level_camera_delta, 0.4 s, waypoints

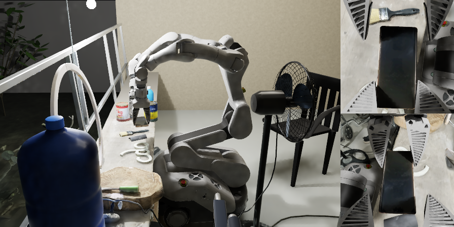R -202 684 1855, 13 84 -53, -97 1 -23, 107. L -179 701 1757, -4 99 13, 97 0 25, 78. Camera 877, 0 34 94, 100 0 0

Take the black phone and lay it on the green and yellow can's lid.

R503515487498500500501 L500500500500500500490
